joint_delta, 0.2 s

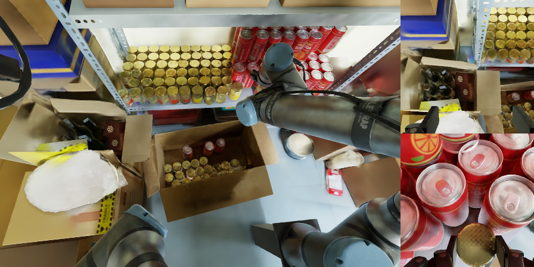R joints -66 -112 -115 -27 64 60, 636 -303 436, 40 -33 -85, -64 -77 0, 50. L joints -45 -53 -110 -85 72 40, 374 367 794, 49 2 -87, 2 -100 -1, 87. Camera 148 58 1026, 41 -8 -91, -9 -100 4

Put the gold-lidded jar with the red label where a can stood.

R501496499505501500480 L500500500500500500501
